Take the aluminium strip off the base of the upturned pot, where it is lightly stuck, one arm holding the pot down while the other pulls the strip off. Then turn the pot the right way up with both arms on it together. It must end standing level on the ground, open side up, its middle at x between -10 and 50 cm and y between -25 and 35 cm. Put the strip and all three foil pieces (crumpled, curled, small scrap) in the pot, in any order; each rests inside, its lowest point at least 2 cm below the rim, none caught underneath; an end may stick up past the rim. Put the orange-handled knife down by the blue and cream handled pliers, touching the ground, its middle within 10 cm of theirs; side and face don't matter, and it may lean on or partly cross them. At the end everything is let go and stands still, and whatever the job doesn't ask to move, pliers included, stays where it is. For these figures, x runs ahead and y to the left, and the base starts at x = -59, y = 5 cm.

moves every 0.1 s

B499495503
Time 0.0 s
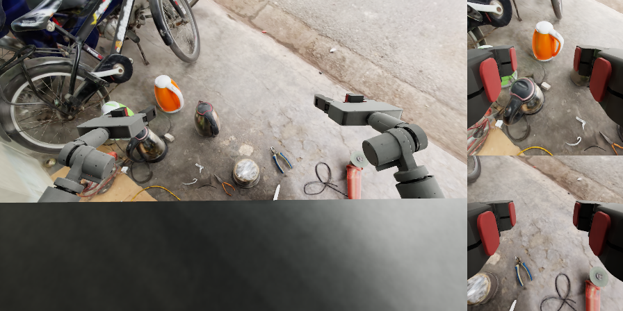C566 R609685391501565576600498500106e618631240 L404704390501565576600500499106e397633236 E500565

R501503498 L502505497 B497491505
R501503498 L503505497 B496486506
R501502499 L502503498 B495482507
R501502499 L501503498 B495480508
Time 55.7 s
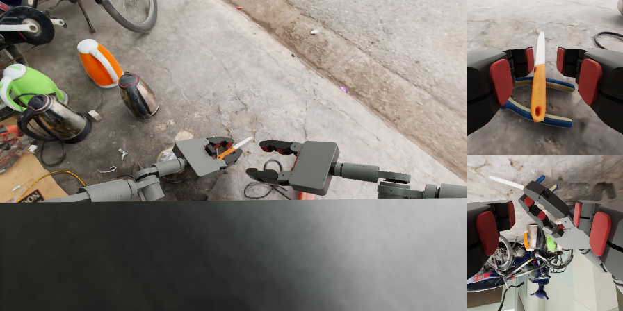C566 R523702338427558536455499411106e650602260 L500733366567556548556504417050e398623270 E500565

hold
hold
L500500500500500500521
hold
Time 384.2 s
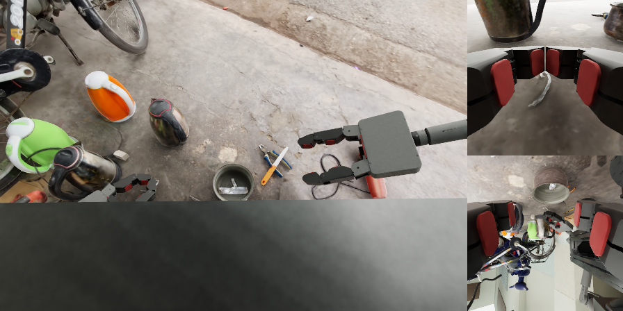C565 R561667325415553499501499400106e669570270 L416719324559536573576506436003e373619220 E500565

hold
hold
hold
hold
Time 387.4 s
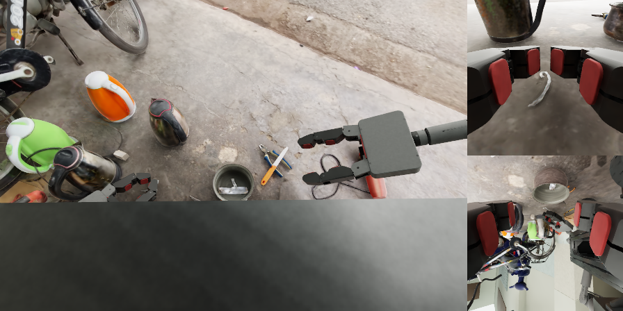C565 R561667325415553499501499400106e669570270 L416719324559536573576506436007e373619219 E500565

hold
hold
hold
hold
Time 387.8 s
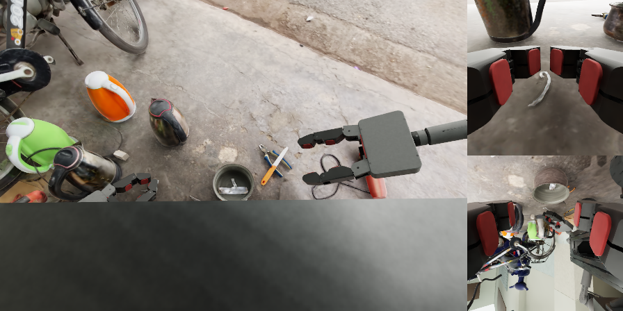C565 R561667325415553499501499400106e669570270 L416719324559536573576506436007e373619219 E500565

hold
hold
hold
hold
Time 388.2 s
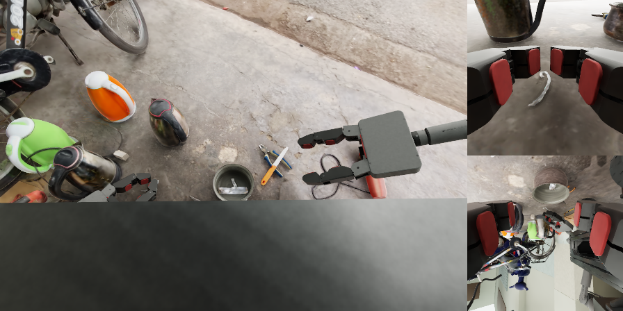C565 R561667325415553499501499400106e669570270 L416719324559536573576506436008e373619219 E500565

hold
hold
hold
hold
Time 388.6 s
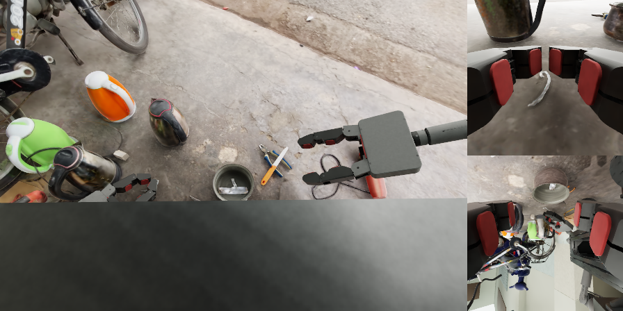C565 R561667325415553499501499400106e669570270 L416719324559536573576506436008e373619219 E500565

hold
hold
hold
hold
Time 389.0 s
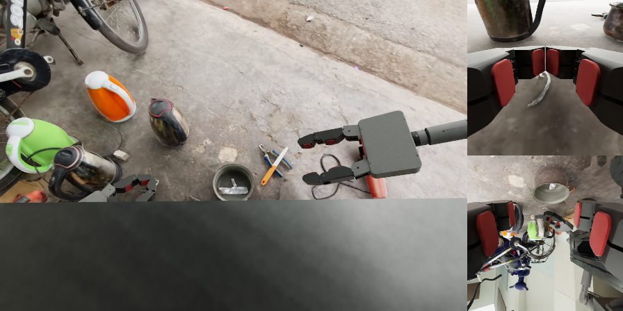C565 R561667325415553499501499400106e669570270 L416719324559536573576506436007e373619219 E500565

hold
hold
hold
hold
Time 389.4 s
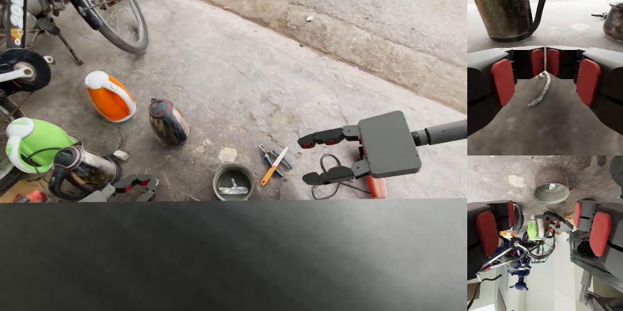C565 R561667325415553499501499400106e669570270 L416719324559536573576506436003e373619219 E500565

hold
hold
hold
hold
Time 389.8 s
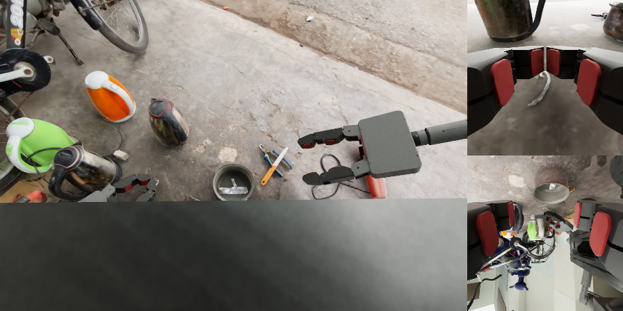C565 R561667325415553499501499400106e669570270 L416719324559536573576506436003e373619219 E500565

hold
hold
hold
hold
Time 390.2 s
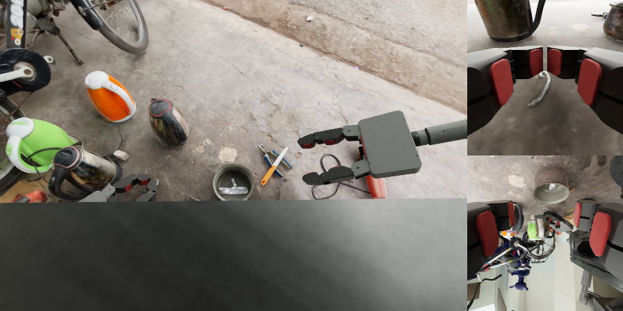C565 R561667325415553499501499400106e669570270 L416719324559536573576506436003e374619219 E500565

L499499500500498500540
L497499500500496500540
L497500499499496500540
L496500500499495500540
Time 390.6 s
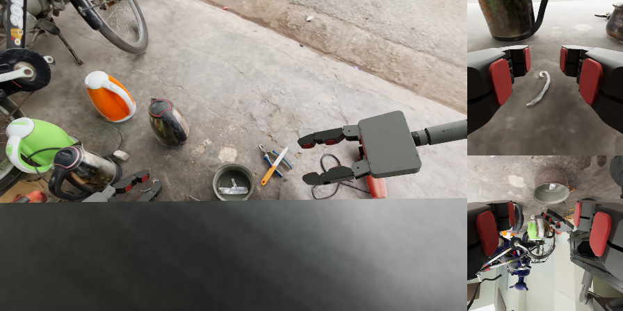C565 R561667325415553499501499400106e669570270 L416719324556536575579505439075e376619215 E500565

L496499500500495500540
L497499500500497500526
L497499500500497500510
L496499500500495501500
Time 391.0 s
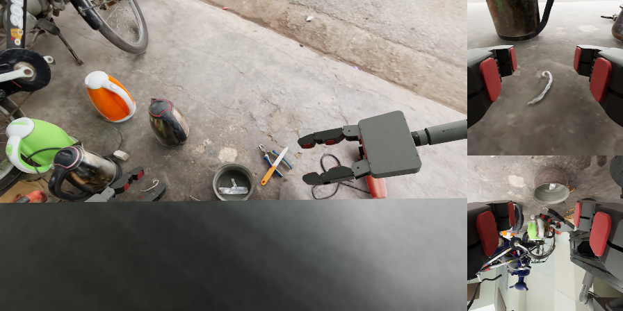C565 R561667325415553499501499400106e669570270 L415718324551536578582505443106e378619212 E500565

L496500500500495501500
L496500499499495500500
L496499500499495500500
L497499500500497500500
